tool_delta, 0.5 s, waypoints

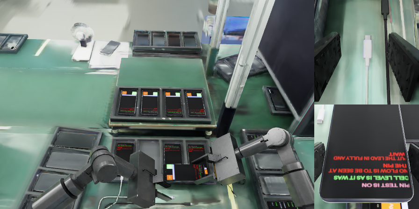R 176 856 499, -71 70 0, 0 0 100, 74. L 62 873 426, 67 74 1, 1 0 -100, 41. Camera 914, 2 71 71, 100 -3 0

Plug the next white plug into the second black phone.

R504500498500501500488 L492504520500501500479
